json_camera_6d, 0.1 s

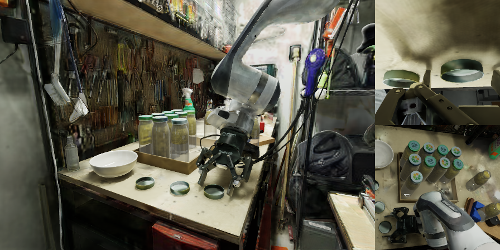R 66 161 465, -41 81 -42, 80 11 -59, 78. Camera 262, -1 -98 -19
{"arm": {"position": [0.066, 0.161, 0.465], "rotation": [0.432, 0.576, 0.694, 0.801, 0.108, -0.588], "gripper": 0.078}}

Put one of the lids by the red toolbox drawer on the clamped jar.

{"arm": {"position": [0.066, 0.161, 0.465], "rotation": [0.432, 0.576, 0.694, 0.801, 0.108, -0.589], "gripper": 0.074}}
